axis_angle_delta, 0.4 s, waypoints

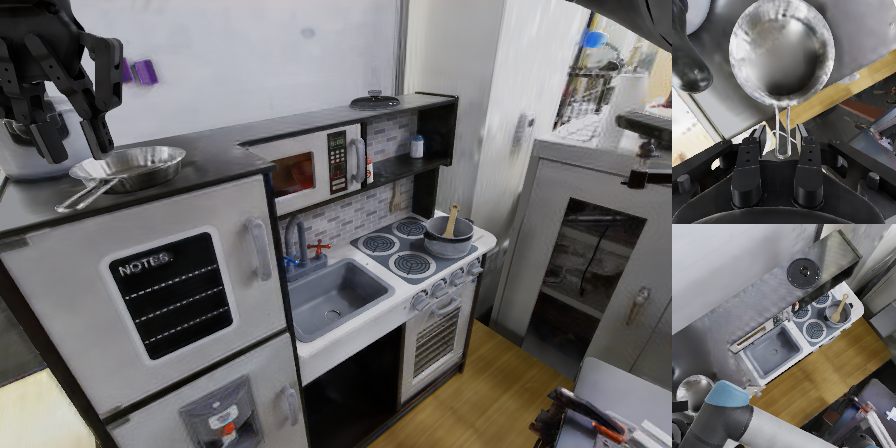R 513 383 441, 0 -1 -100, -52 -85 1, 34. Camera 104 381 514, 71 -52 -48, -61 -79 -5

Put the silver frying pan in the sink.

position: 0.3 -0.4 -3.9; rotation: 0.67 -0.74 -0.04 0.4; gripper: 0.0
